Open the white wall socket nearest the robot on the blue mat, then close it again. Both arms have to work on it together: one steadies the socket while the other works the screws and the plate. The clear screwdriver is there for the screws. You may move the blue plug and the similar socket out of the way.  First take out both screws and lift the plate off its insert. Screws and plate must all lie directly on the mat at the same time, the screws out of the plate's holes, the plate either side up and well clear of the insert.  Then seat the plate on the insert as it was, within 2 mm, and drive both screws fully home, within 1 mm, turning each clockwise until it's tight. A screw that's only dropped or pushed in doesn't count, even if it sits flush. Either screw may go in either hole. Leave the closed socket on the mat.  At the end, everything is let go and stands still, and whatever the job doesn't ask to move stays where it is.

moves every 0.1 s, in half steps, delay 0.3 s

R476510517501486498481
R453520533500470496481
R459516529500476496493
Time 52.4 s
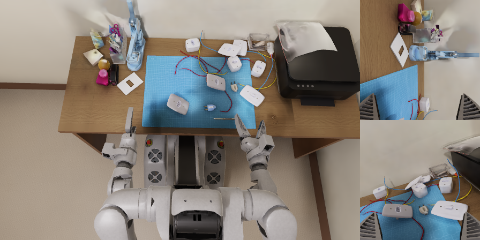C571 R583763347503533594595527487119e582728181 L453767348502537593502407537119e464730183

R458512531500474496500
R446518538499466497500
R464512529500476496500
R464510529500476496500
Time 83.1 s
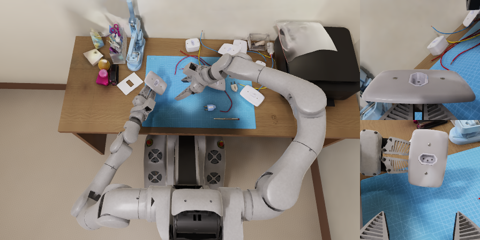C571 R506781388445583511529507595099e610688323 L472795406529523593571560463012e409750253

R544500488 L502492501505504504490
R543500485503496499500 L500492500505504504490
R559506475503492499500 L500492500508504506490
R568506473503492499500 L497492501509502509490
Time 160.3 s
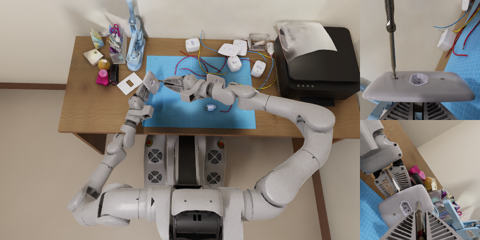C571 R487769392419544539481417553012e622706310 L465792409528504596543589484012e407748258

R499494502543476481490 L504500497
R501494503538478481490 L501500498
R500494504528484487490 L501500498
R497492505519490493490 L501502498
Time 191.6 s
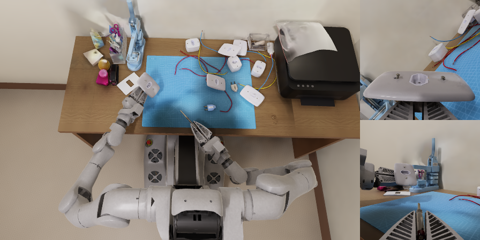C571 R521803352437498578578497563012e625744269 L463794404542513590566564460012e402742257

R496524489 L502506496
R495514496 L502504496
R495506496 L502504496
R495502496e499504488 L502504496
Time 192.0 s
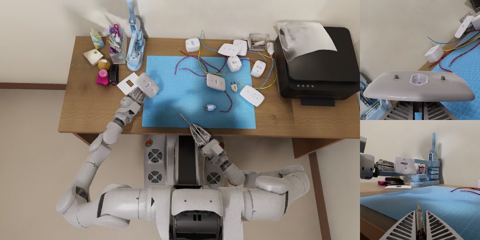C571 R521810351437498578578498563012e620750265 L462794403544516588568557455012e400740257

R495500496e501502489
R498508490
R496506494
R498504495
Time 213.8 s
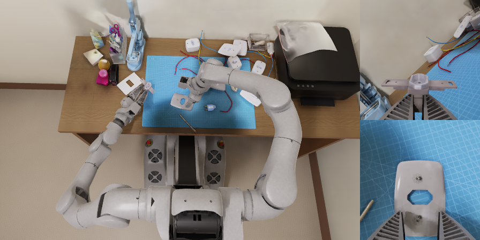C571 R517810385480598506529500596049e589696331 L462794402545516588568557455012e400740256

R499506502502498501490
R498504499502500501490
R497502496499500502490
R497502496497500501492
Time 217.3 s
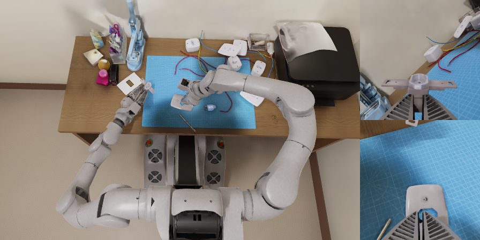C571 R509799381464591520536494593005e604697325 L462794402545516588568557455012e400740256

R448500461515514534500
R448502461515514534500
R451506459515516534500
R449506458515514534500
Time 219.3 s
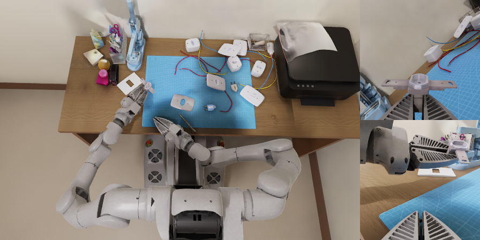C571 R473810360431531565568498573005e610747291 L462794402545516588568557455012e400740256

R496504505
R497500505
hold
hold
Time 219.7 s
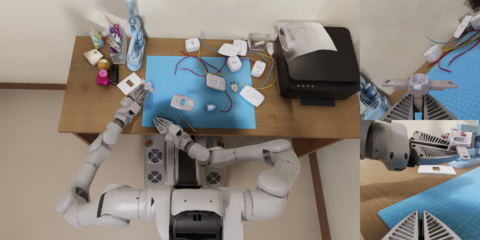C571 R472812361430530565568498573005e609748291 L462794402545516588568557455012e400740256

hold
hold
hold
hold
hold
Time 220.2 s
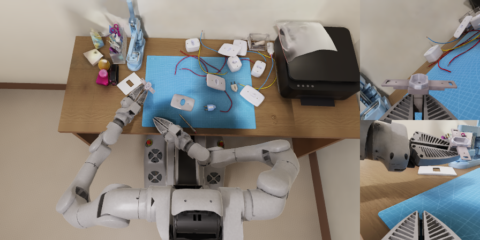C571 R472812361430530565568498573005e608749291 L462794402545516588568557455012e400740256

hold
hold
R500500500499500502514
R500500500499500502512
R500500500500500500506
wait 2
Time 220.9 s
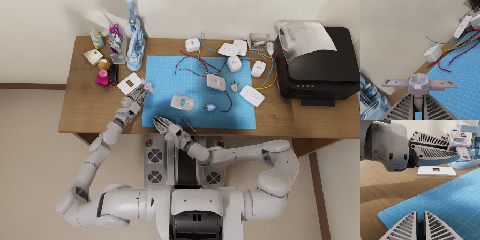C571 R472811361430529565568499573013e608749291 L462794402545516588568557455012e400740256

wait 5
R504478497
R504456495
R518442509494496490500
R533438520488492479500
R536448535489488472500
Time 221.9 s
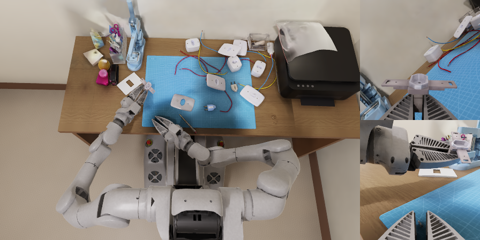C571 R472810361430530565568499574015e609748291 L462794402545516588568557455012e400740256

R536468546487486472500
R537480549487486472500
R536482550488486470500
R534484550488486470500
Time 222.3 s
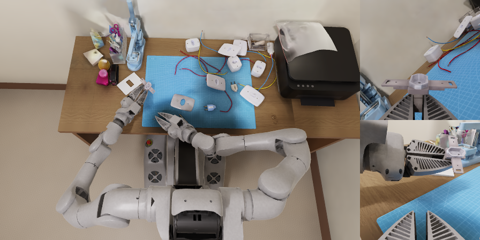C571 R478801363432547556563497578015e616733300 L462794402545516588568557455012e400740256

R533484551488486470500
R532488549488486470500
R529486550488486470500
R530488548485486471500
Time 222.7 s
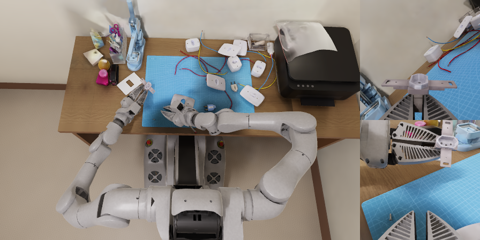C571 R484801369438565544554495584015e616720310 L462794402545516588568557455012e400740256

R530486548485486471500
R528488547486486469500
R526488543487488472500
R517494533493492481500
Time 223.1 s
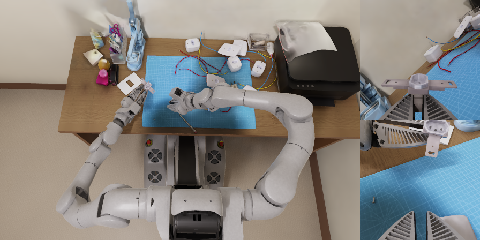C571 R493801378453584527543495590015e605706323 L462794402545516588568557455012e400740256

R514496527494492484500
R518502522493492483500
R514498527494494484500
R512498521495494487500
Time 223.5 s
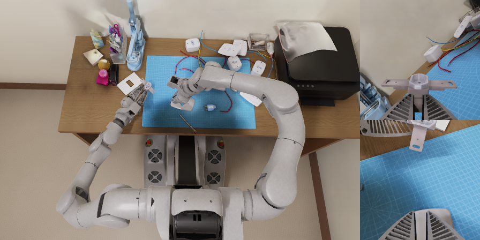C571 R497800384466593515535498594015e591697330 L462794402545516588568557455012e400740256

R508498515499496493500
R505502513500498496500
R508506511498498495500
R507506512499496493500
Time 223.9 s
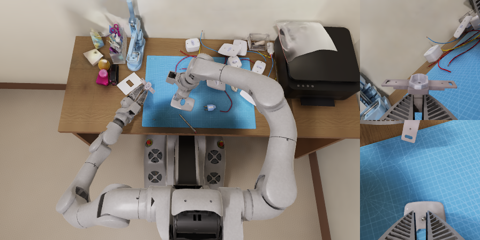C571 R500800386474596509531500595015e581694332 L462794402545516588568557455012e400740256

R507508512499496493500
R506508512498498495500
R505504509
R501502507
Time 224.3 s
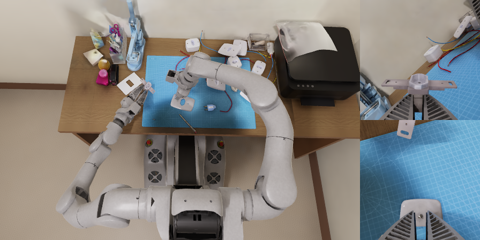C571 R502801388478597507530500596015e576694333 L462794402545516588568557455012e400740256

R502502505
R502502505
R503502504
R503502504
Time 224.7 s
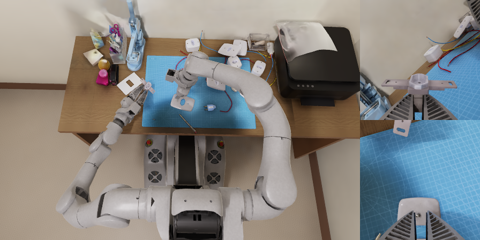C571 R502801389479598505529501596015e574694333 L462794402545516588568557455012e400740256

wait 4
R501514498
R502526496
R503530495500498500500
R502528496
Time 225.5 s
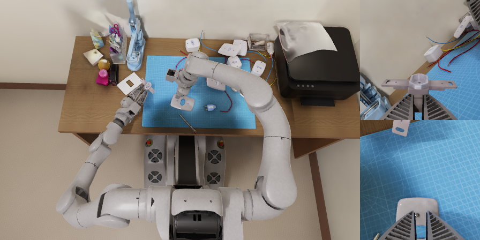C571 R502802389479598506529500596015e574695333 L462794402545516588568557455012e400740256

R500524496
R499518497
R500514500
R500514500
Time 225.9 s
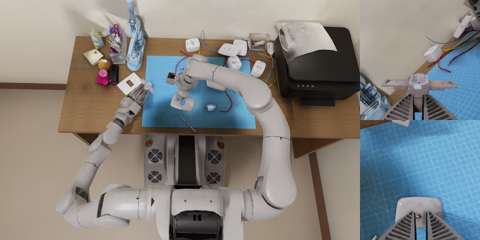C571 R503807388479598506528500596015e574697332 L462794402545516588568557455012e400740256

R500514500
R500510500
R499508502
R499508502
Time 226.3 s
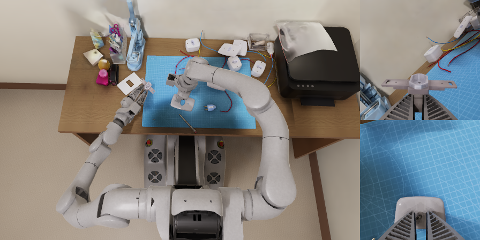C571 R503810388479598506528500596015e574699332 L462794402545516588568557455012e400740256

R498506499
R498504499
hold
hold
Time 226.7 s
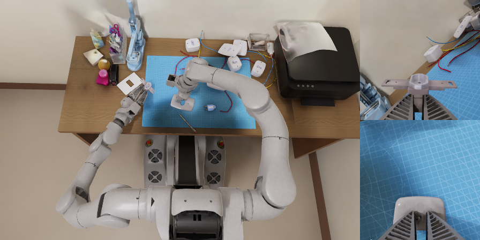C571 R503811388479598506528500596015e574700332 L462794402545516588568557455012e400740256

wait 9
R499504497500498500495
R499504497500498500495
R501504498500500500495
R502504496498500499495
R500504496498500499495
R500502496500500500495
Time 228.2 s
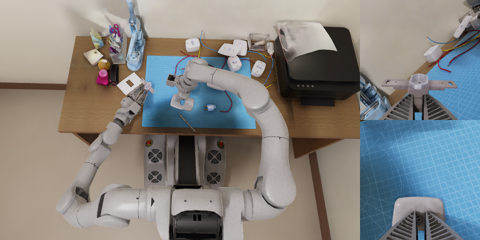C571 R502811389479598506527500596010e574700332 L462794402545516588568557455012e400740256

R500502496
R500502496
R500502496498502499509
R500502496
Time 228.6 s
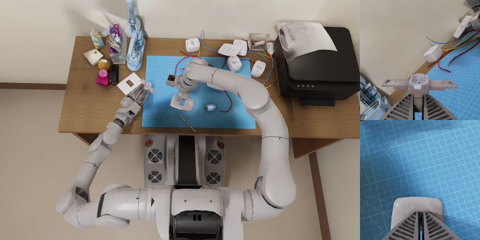C571 R503812389479598506527500596004e574700332 L462794402545516588568557455012e400740256

R500502496
R502502496
R502502496
R500502496
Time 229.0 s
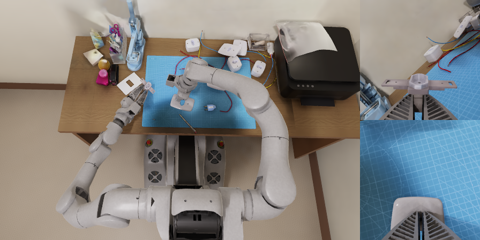C571 R502812389479598507527499596004e574700332 L462794402545516588568557455012e400740256

R500502496
R502502496
R500502496
R500502496
R502502496
R500502496
R500502496
R500492496
R501480494
R497458492498502504500
R493436497501504507500
R488438488509508518500
R483450476516514527500
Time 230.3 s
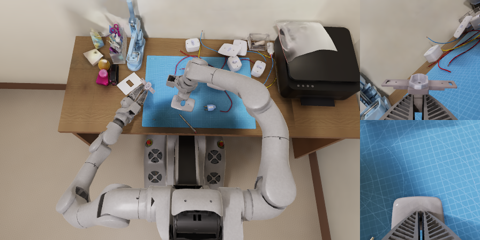C571 R503810387480598506527500596004e576699332 L462794402545516588568557455012e400740256

R487474467517516530500
R487492463517516530500
R482500458516514532500
R482500460515514534500
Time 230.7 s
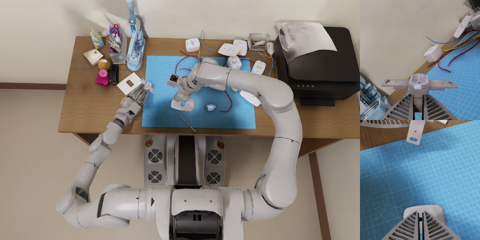C571 R499800384467593516534496594004e590697330 L462794402545516588568557455012e400740256

R481500462513516533500
R482500464516516532500
R483504461516514532500
R485508457514514531500
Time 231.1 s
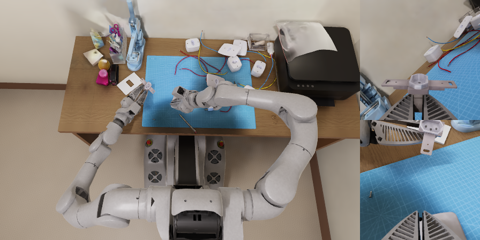C571 R495799377450581531544493590004e610707319 L462794402545516588568557455012e400740256

R484508459514516531500
R482508458514516531500
R483510456514516531500
R483512456514514531500
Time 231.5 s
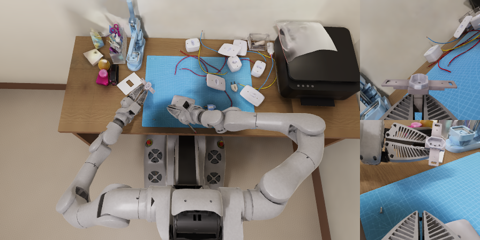C571 R491798371437562547554492584004e621719306 L462794402545516588568557455012e400740256

R480526459512514530500
R479538465512514530500
R482532473505508518500
R489536486499502506500
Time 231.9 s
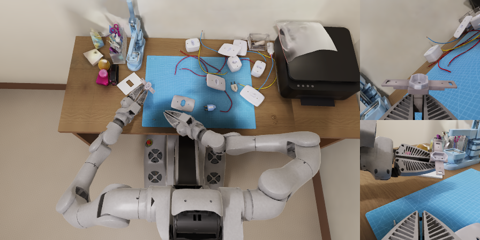C571 R487798364431543559563494578004e624730294 L462794402545516588568557455012e400740256

R489526504
R490526506
R490516506
R495506506
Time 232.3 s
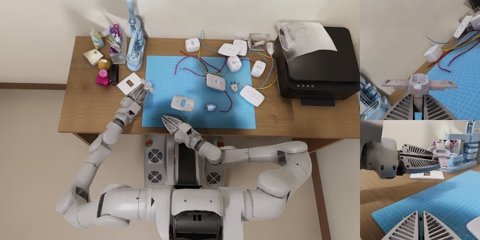C571 R484805360430530565568499573004e620741287 L462794402545516588568557455012e400740256

R495504506
R496506509
R497508507
R497506507
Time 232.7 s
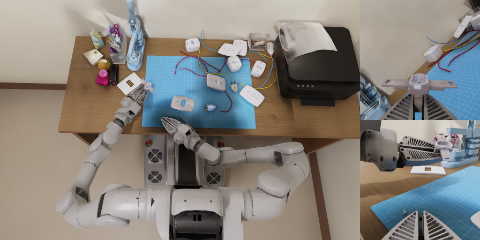C571 R483809360430530565568499573004e617743287 L462794402545516588568557455012e400740256

R497506507
R497506505
R497502505
R497500505
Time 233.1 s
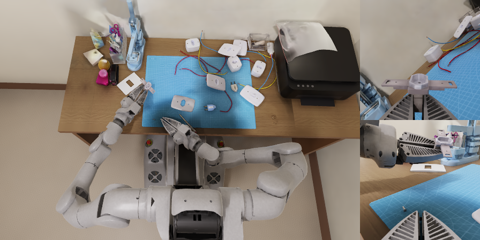C571 R483811361430530565568499573004e616745287 L462794402545516588568557455012e400740256

R498500504
R500500504
R500498504
R500500504
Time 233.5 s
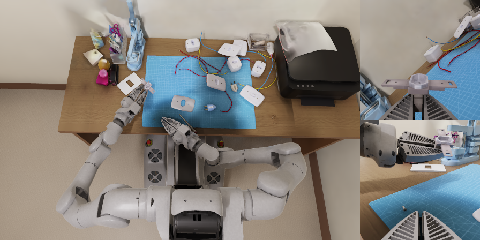C571 R482812361430530565568499573004e616745287 L462794402545516588568557455012e400740256

hold
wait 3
R500500500500502500514
R500500500500502500512
R500500500500500500506
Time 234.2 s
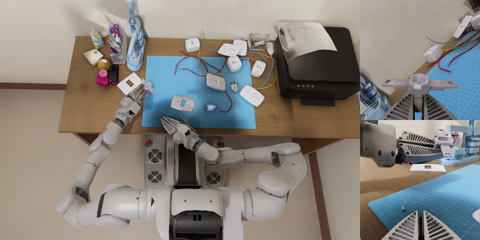C571 R482812361430530565568499573004e616745287 L462794402545516588568557455012e400740256

hold
hold
hold
hold
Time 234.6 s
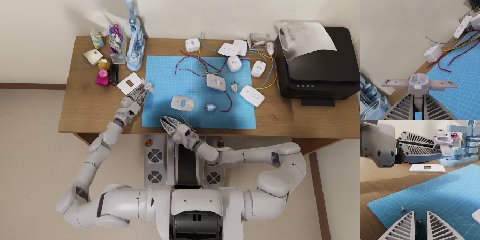C571 R482812362430530565568499573015e615746287 L462794402545516588568557455012e400740256

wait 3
R504478497500500500540
R504456495500500500540
R517444506494496490540
R528444516487492481540
R532452531488488474532
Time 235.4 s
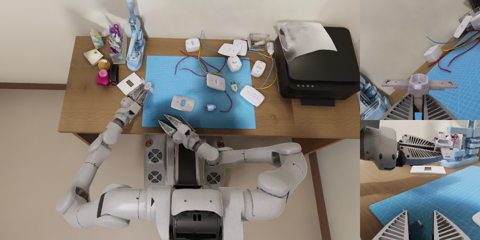C571 R482810361430530565568499573034e616745287 L462794402545516588568557455012e400740256

R533472538487486472515
R532482544487486472505
R530486543487486472500
R531488542487484472500
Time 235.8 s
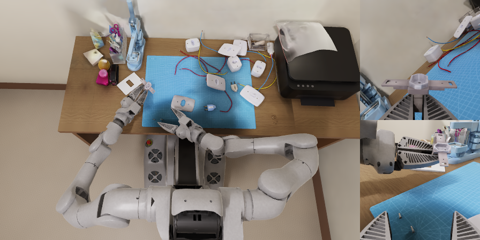C571 R487802363432546557563498578093e623731294 L462794402545516588568557455012e400740256

R528490543487484472500
R528492544488486470500
R527492542488486470500
R526490539485484471500
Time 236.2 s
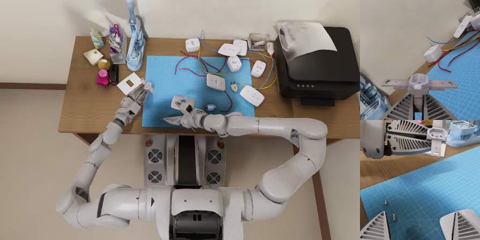C571 R494802369438566543553495585095e622718305 L462794402545516588568557455012e400740256

R525490541485486471500
R525490541485486471500
R521492535486486473500
R512494526493492483500
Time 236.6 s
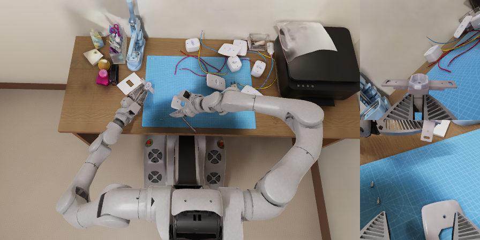C571 R500803375449581529544495590095e615709316 L462794402545516588568557455012e400740256

R512500521494492486500
R516504517492492485500
R513500519494492484500
R510500516495494487500
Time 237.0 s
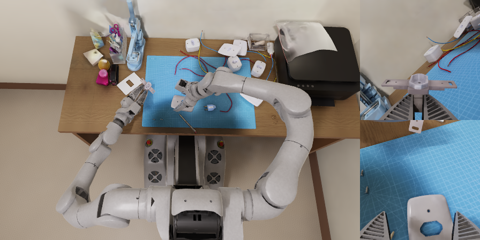C571 R505802381462591516535498594095e601700326 L462794402545516588568557455012e400740256

R504500511497496492500
R505504509498496495500
R506508505496496494500
R505508507496498494500
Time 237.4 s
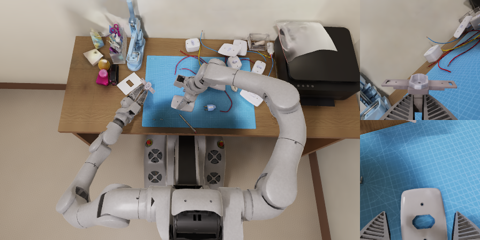C571 R508802384470595510531499595095e593696330 L462794402545516588568557455012e400740256

R505508507498498495500
R507508508498496495500
R505504504
R498500504
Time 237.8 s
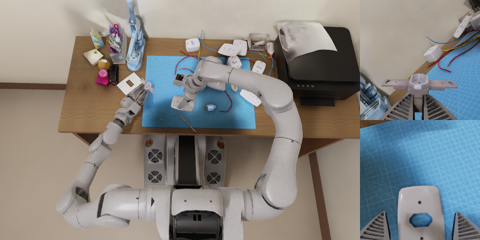C571 R509804385474596507529501596095e588696331 L462794402545516588568557455012e400740256

hold
hold
hold
hold
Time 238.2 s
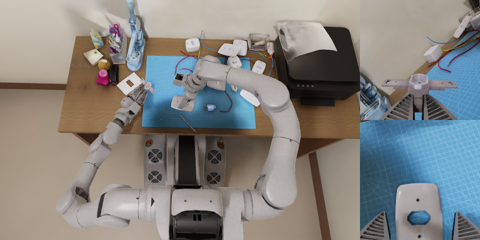C571 R509804386476597506528501596095e586696331 L462794402545516588568557455012e400740256

hold
R501514498500498500500
R502526496500494500500
R500526491500494500500
R497524492
R499522493500496500500
R501520494
R498514495
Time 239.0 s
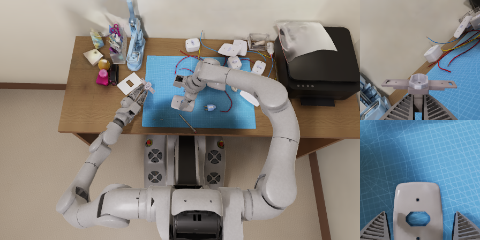C571 R510808386475597506525500597095e586697331 L462794402545516588568557455012e400740256

R500516496
R501516498
R501514498
R499512497
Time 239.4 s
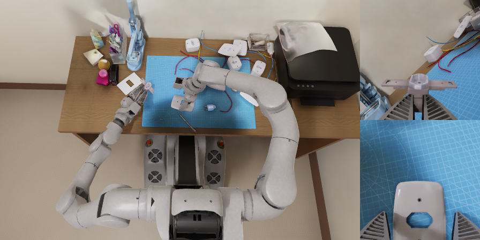C571 R510811385475597506523500597095e586699331 L462794402545516588568557455012e400740256

R500512496
R501510498
R501506498
R501504498
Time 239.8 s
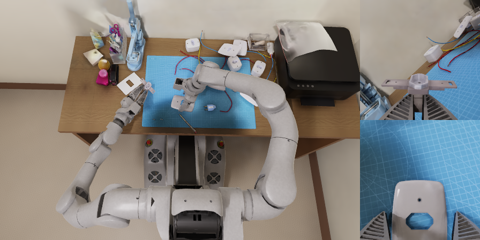C571 R510813385475597506523500597095e586700331 L462794402545516588568557455012e400740256

R499504497
R499504497
R499504497
hold
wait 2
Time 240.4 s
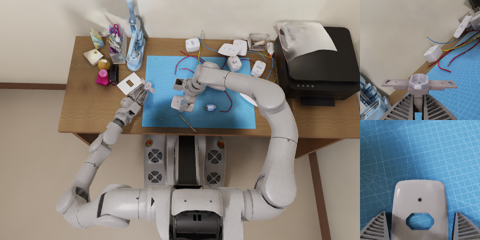C571 R510813385475597506523500597095e586700331 L462794402545516588568557455012e400740256

R500500500500500500495
R500500500500500500495
R501500498498500499495
R500500496498500499495
R500500496500500500495
R500500496500500500495
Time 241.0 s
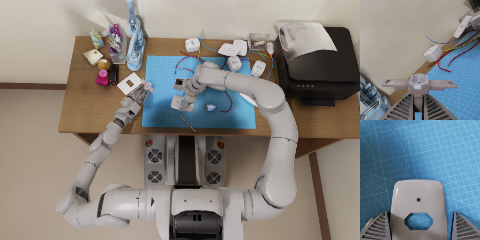C571 R510813385475597506523500597090e586701331 L462794402545516588568557455012e400740256

R501500494497500501495
R500500496497500501495
R500500496498500499495
R501502494498500499495
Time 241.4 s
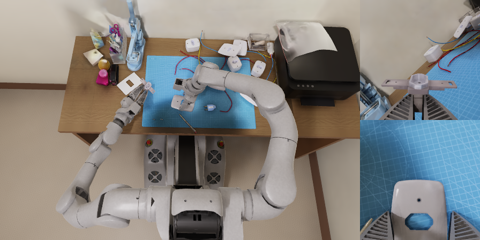C571 R510813386476597507523499597084e586700331 L462794402545516588568557455012e400740256

R501502494498500499495
R501502494498500499495
R501502494497500501509
R501502494
